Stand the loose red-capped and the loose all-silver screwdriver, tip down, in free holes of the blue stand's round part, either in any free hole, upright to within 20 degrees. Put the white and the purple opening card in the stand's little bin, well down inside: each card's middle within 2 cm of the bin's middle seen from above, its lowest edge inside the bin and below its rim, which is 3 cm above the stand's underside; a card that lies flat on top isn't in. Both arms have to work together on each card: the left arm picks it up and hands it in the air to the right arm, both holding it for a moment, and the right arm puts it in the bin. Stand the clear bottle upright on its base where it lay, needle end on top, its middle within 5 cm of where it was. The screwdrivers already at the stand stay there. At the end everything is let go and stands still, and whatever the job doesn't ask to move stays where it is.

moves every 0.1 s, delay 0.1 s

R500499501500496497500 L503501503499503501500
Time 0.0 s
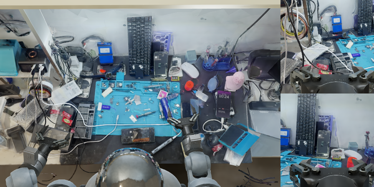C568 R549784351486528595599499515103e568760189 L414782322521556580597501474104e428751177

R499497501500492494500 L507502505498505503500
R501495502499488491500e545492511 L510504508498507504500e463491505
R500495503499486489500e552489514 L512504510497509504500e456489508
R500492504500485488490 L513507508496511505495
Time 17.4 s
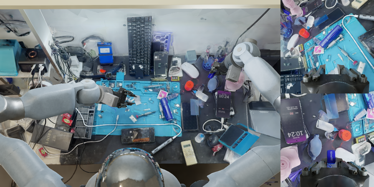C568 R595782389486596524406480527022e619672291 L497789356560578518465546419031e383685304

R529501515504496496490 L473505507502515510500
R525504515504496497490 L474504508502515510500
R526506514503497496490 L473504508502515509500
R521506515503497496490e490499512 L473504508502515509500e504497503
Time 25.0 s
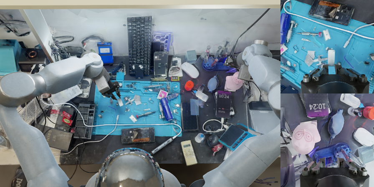C568 R613783400497593537404487525030e607660298 L478801362532594489413525457018e403677317

R474487477496509505500 L530492497496485492490
R475489478496509505500 L529493498497485492490
R473492478496509506500 L530492497497485491490
R472492481496509505500 L528492496497484492490e488514495
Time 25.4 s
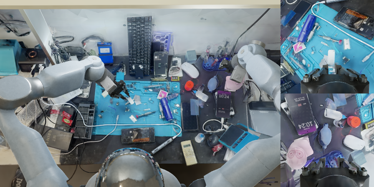C568 R603777391495595532410482540030e607653293 L490798362546589494430532436018e400680316

R470494481496509505500 L529492497497484492490e488516495
R468495482496509505500 L531491496496485491490
R467496481496509505500 L529492496496485491490
R467495482496509505500 L528491497497485491490
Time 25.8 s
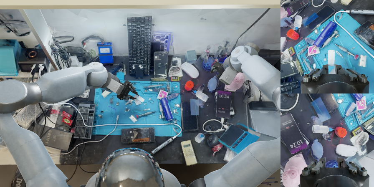C568 R591775383492596527419478554030e606649291 L502794362557582503452536420018e396685315

R479496489497505503500 L517496496498492495490
R480497490498504502500 L518495496498492495490
R474496486497508504500 L525492500498486493490
R479497489497504503500e502499496 L517495495498492495490e495515498
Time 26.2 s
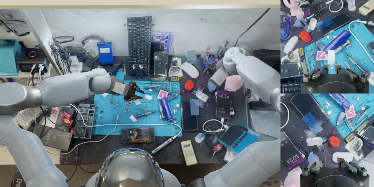C568 R581774378489596524427475564030e605646290 L511791362563577511471537412018e395689314

R480497489498505502500e503500496 L517495495498492495490e495518498
R474497485497509504500 L523493501497485493490
R479497488497504503500 L519495494498492495490
R480497490498504503500 L519495494498492495490
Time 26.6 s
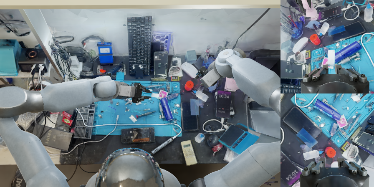C568 R571773373486597522435475572030e605645288 L519789362566572519488535407018e394695314

R473496486497509505500 L524492500497486493490
R480497488497505503500 L519495495498492495490
R480497489497504502500 L518495496498492495490e502519500
R475496487497508504500 L522493500498487493490e505525500
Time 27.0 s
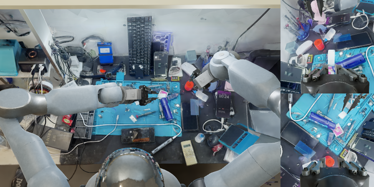C568 R563772368483597519444474579030e605644288 L526787362568568527505533406018e395700314

R480497489498504503500e504502497 L519495494498492494490
R484498490498503502500e505503497 L517495495498493495490
R483498490498505503500 L516494501498490495490
R482498489498505503500 L518495496498492495490
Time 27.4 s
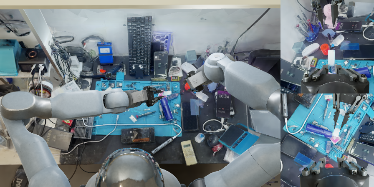C568 R555770364480596518452474584030e606644287 L533785362568563536522530407018e397708315

R489498493499503501500 L511497498499495497490
R491498495499502501500 L509497498499496498490e508500505
R491498496499502501500 L508497500499495498490e508498505
R491499496499502501500 L508497499500497498490
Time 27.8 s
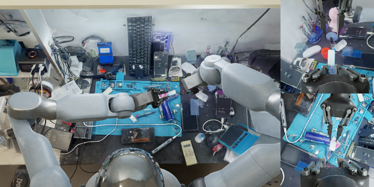C568 R550770362479596517457475587030e605644287 L538784361568561541531526409018e400711316

R492499496 L506498499500497498490
R494499496499501501500 L505498499499497498490
R494499496 L506497498499498498490e505497504
R495499497500501501500 L505497500500498498490e506495504
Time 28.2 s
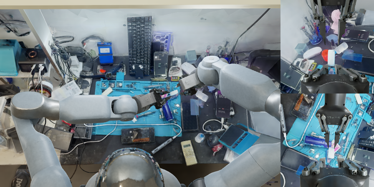C568 R547770360478596516460476588030e605644287 L540783361567560543536525410018e403712317

R494499497499502501500 L505498500500498499490
R496499498 L503499500
hold
hold
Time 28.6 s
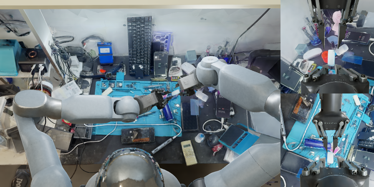C568 R546769360477596516462476589030e605644287 L542782361567559544538524411018e404712318

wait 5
R501505501501500500500
R502510503501501501500
R503514503
R504512504501501501500
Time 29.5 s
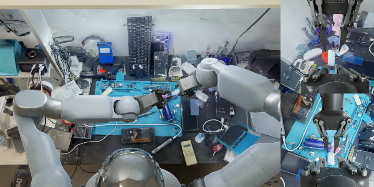C568 R546772360477596517462475589030e605645288 L542782361567559545538524411018e404712318

R503509505
R503508504
R502506504
R501505504
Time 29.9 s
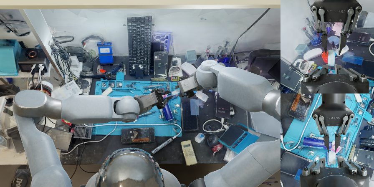C568 R546776361476596517463474589030e606647290 L542782361567559545538524411018e404712318

R501505504e503506502
R501506504e503506502
R501504504
R501501503501501501479
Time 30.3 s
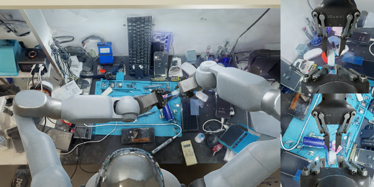C568 R547778361476596517463475589030e606649291 L542782361567559545538524411018e404712318

R500499503501501501479
R501499502501500500486
R501500501501500500492
R501500501500500500492
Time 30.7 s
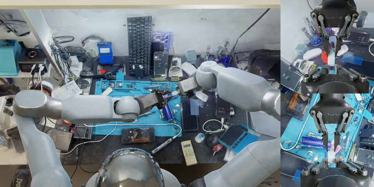C568 R546779362476595518464474589018e606649292 L542782361567559544538524411018e404712318

R501500500500500500492
hold
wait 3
L499501501500500500514
L499500501500500500511
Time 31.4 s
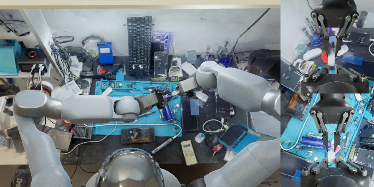C568 R547778362475595518464473589018e606649291 L542782361567559544538524411019e404712318

L499500500500500500508
hold
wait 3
R508500506501497498490 L492494493501501500500
R518500511502494497490 L483487488502503501500
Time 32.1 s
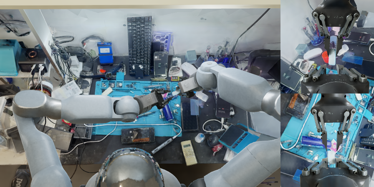C568 R547779362476595518462473589018e606649291 L541782361567559545538524411027e403711318

R529501517503492495490 L487495489503509504500
R533501519504491494490 L495504492505514506500
R523501513503495496490 L496507499504509504500
R522501512502495496490e505506499 L495506502503507504500
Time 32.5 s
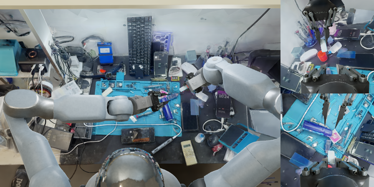C568 R557779368480596520450472582018e606650291 L537781356570560538524530408027e399705317

R528501516503491495490 L497508498504511505500
R525501516503494496490 L497506500504509504500
R526502516503494496490 L496508500504510505500
R530502517503491495490 L497508498505513505500
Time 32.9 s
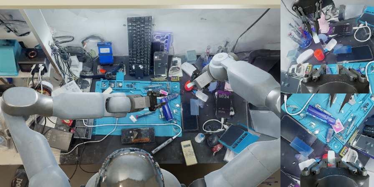C568 R566779374483596522440472575018e608651291 L536784355571563531508536407027e399701317

R527501515503494495490 L497506502504509504500
R527501515503494495490 L496508501504509505500
R530502517503491495490e506509501 L497508498505512506500
R527502515503494496490e506510501 L497507501504509504500
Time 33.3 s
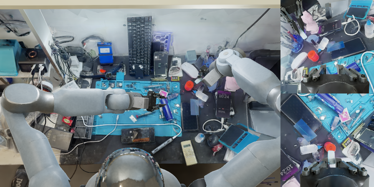C568 R577779380487596524429474565018e608653292 L535787353571567523490542410027e401696319

R525501516503494496490 L497506501504509504500
R529501517503491495490 L496509498505512506500
R527501515503493495490 L497506500505510504500
R527502515503493495490 L497507501504510504494e505498502
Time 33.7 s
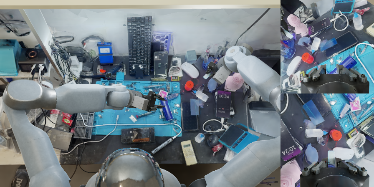C568 R588780386490596527420476555018e609656293 L534790352570570516473547416027e404693320

R529503517503491495490 L496510499505512506494
R525502514503494496490e504510502 L499506501504509504500
R525503515503494495490e504511503 L498506500504510504500
R527504519504491495490 L496509500505513506500
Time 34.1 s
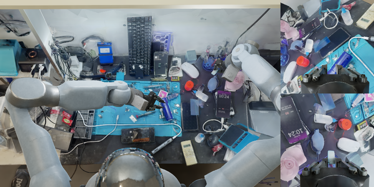C568 R598780393493595531413480544018e610659294 L533793350567574509456549424022e407691321

R522503515503494496490 L497507501504509505500
R521506516503494496490 L498507502505509505500e508499503
R522509522503490494490 L497511499506514506500e511500504
R517507514502494496490 L500506500503509503500
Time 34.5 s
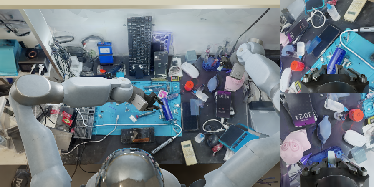C568 R606783400495594535407484532018e610663297 L532797349562579503440550437022e411689323

R513507517503494496490 L498507502503508504500
R515512523504491495490e486511520 L497510501505514506500
R516518526503490494490e482516525 L498511501506516507500
R517519526503491493490 L497511503507514507500
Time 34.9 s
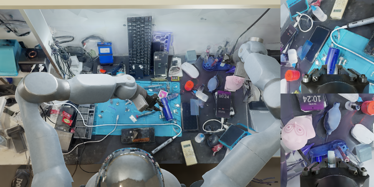C568 R612787408496592539403488519018e606668303 L531801348556583497426548453022e417688325

R511512516503495496490 L498506502504508504500e506505502
R507510514502495496490 L498506501503508503500e503508501
R506511517502494496490 L499507500503509503500
R505513515502495497490 L500506500503508504500
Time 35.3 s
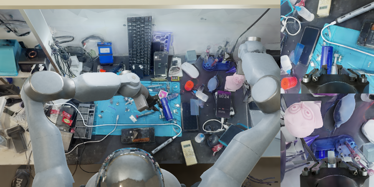C568 R615793415498591542401494509018e602674309 L530804348549587494417545469022e421688326

R505508510502497498490 L499505501503506503500
R503506509501497498490e490507509 L500503502503505502493e501507501
R501506510501497498490e488507510 L499503501502504502493e499510500
R503506508501498497490 L501502500501503501495
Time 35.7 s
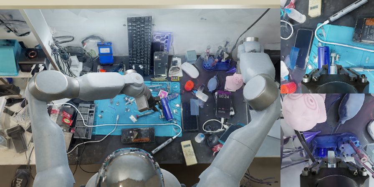C568 R616796419498590543400496503018e599679313 L529806348544589493412542479018e424689327

R503505506501498498490 L501502501501503501500
R502504505 L501502501
R502504505501498499490 L500502501501502501500e498508500
R502504505 L499503500501503501500e498509500
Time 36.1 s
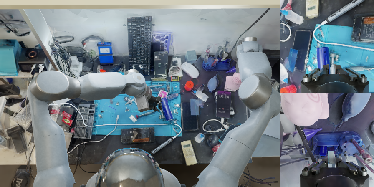C568 R617798422499589545400498501018e596682315 L529807348543590493410541483016e424690327

R501505505500498498490 L502502499500502500500
R501503503
hold
hold
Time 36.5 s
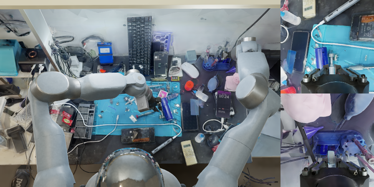C568 R617799423499589545400500499018e595684316 L529807348542590492410541485016e424692327

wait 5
R499502500 L500502500500500500495
R499503500 L501504499500499500495
R499504500 L501506499
R500502501 L501505499
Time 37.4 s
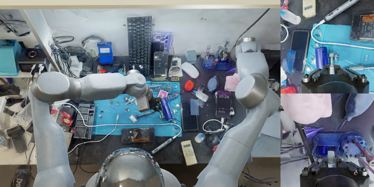C568 R617800423500589545400500498018e595684316 L529808348542590493410541485012e424693327

R499502501 L500505499500499500500e495512499
R499502501 L500505499e494514499
R498503501 L501506498500498500500
R499502501 L501503499
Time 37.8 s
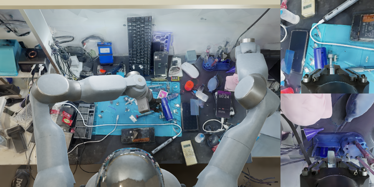C568 R617802423500590545400500498018e595685316 L530810348542591493410541484011e423696327

R499503501 L502503498
R500504500 L502504498
R500504500 L502504499e498511499
R500504500 L501505501e497513499
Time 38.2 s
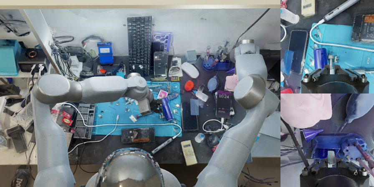C568 R617803422500590545400500498018e595686317 L530812347542591494410540484011e424698327

R499505501 L502505500
R499504501 L501504501
R500504500 L502503501
R500504501 L502504500
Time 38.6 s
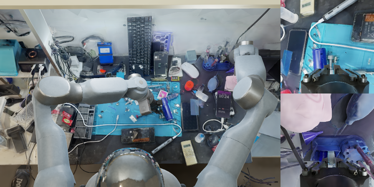C568 R617805422500590545400500498018e595688317 L531814347542591494410540483011e423702327

R500505500 L502504500e499511499
R499504500 L501504500e498512498
R499504501 L501503500
R500504500 L500502501
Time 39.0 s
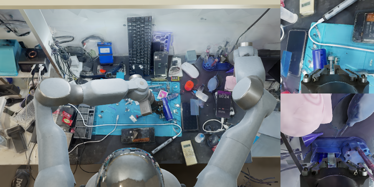C568 R617807422500589545400500498018e595689317 L532815346542591494410540484011e424704327

R500502500 L501502502
Re496498503 L501502501
Re495498503 L502503500
R500498502 L502503500e498510498
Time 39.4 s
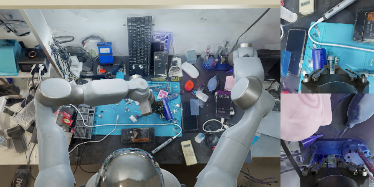C568 R617809422499590545400500499018e594690318 L532816347542591494410540483011e424705327

R500498502 L501503500e498512498
R500498501 L501504500
R500500500 L500500500
L500500500
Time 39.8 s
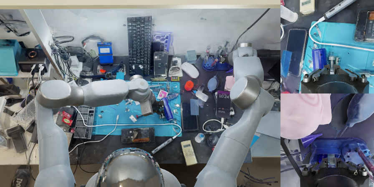C568 R617808422499589545400500498018e593689318 L533816347542590494410541483011e423708326

hold
hold
hold
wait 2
R500500500500500500514 L500500500500500500490
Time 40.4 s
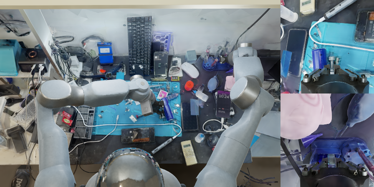C568 R617808422500589545400500499018e593689318 L533816347542591494410541483011e424708326

R500500500500500500509 L500500500500500500490
R500500500500500500506 L500500500500500500494
L500500500500500500494
L500500500500500500494
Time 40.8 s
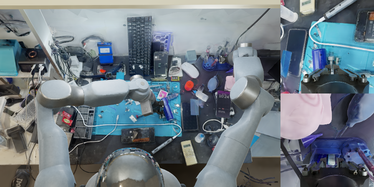C568 R617808422500589545400500499026e593689318 L533816347542591494410541483007e424708326

hold
R500492496 L496493501
R500484492 L493486501
R500475486 L493479504498499499494
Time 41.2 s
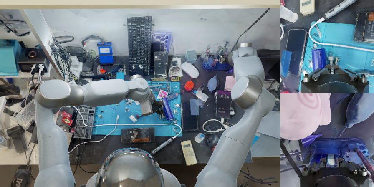C568 R617806421500589545400500499026e594686317 L532815347542591494410540483007e423707326

R498472481501500502500 L495475503496497498494
R494472477501500504500 L499479508494494497494e488504496
R494474474502500504500 L503485509491492496494e492511496
R494482481501500503500 L504492507492493496494
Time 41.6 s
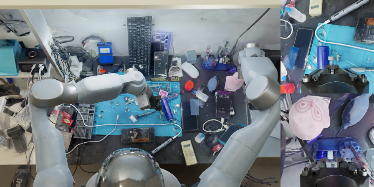C568 R617795414498588547400498499026e600673310 L530807349545589489413541474007e418706325

R492484479501500504500 L502493510493492497494
R489480476503499506500 L504490509490491496494
R493484479503500505500e520485472 L503492509492492497494
R487486479502500505500e520488472 L503493511492492497494
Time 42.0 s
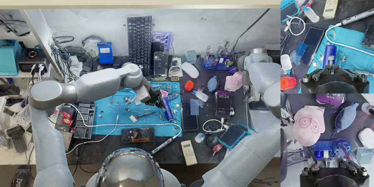C568 R614787406492586550400492499026e607663300 L532803351551584484419541459007e418709325

R482482477504500507500 L505490510490491496495
R486485483503500506500 L503493510493493497494
R483490480502500505500 L503492510492492497494e499512497
R477487479504500506500 L505490509489490496495e499515497
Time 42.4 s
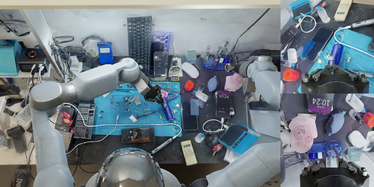C568 R609781398486583554401484499026e614659289 L534800355557580480426539445007e418711324

R481492483503500505500 L503493509492492496495
R478495485502499505500 L502494510492492497495
R471493484504499506500 L504491510490491496495
R476496486503500505500 L503492509493493497495
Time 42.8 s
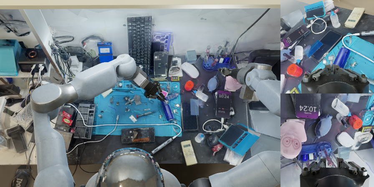C568 R601777391480579558403477498026e619657280 L535796358564573476436534431007e418715323

R473498486502500505500e512508481 L503493508492493497495
R469496487503500506500e514511480 L505491509490491496495
R470497487503499506500 L503493510492492497495
R470497488504499506500 L503493508492492497495
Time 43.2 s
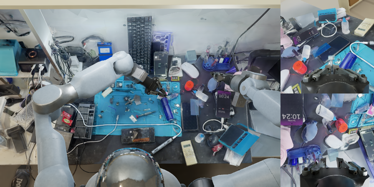C568 R590776386475575561405470497026e624660273 L537793361570567475446527421007e418718323

R468497487504500506500 L504491509490491496495
R471500486502500505500 L503493508492493497495
R470498487503500505500 L503493509492492497495
R468497486504500506500 L505490509490491496495e500513496
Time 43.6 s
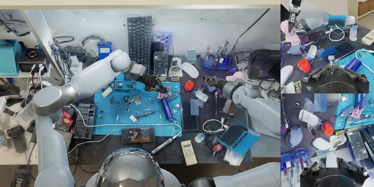C568 R579774381470569565407463496026e626663268 L539789364576560475457519412007e418720322

R470499486502499506500e508514489 L503493508492493497495e500512496
R471499487502499505500e508514491 L503492508491492497495
R468497487504500506500 L505490509490491496495
R470498487503500505500 L503492508492493496495
